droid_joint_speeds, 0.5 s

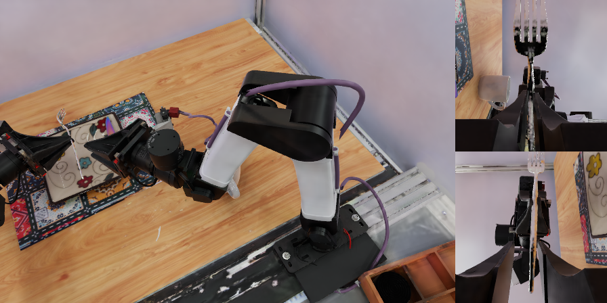R joints 48 104 35 66 17 90, 331 37 166, 86 51 -5, -3 -4 -100, 28. L joints -7 117 50 63 60 -90, 399 94 150, 40 -91 -4, 9 0 100, 7. Camera -147 -38 721, 51 -23 -83, -46 -89 -4

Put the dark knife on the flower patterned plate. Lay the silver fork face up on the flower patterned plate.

[0.00, -0.01, 0.00, -0.02, 0.01, 0.00, 0.66, 0.00, 0.00, 0.00, -0.03, 0.00, 0.02, 1.00]
